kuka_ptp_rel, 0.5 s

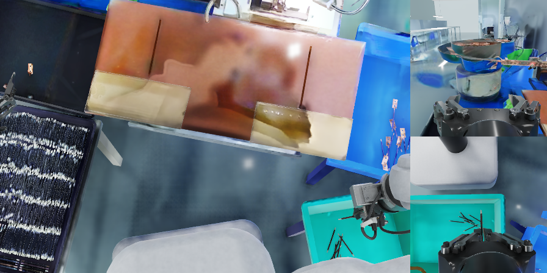R joints -72 -39 -18 126 27 1 -27, 152 -409 -52, -9 11 -99, 100 1 -9, 4. L joints 76 -45 -49 -121 -50 34 6, 541 326 154, 93 -25 -27, -26 -96 -1, 88. Camera 85 -47 1136, 25 -4 -97, -15 -99 0

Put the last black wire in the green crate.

R: PTP_REL {A1 -9.59, A2 10.17, A3 1.49, A4 -5.21, A5 -9.26, A6 -4.36, A7 4.34}
R: GRIP(0.0)
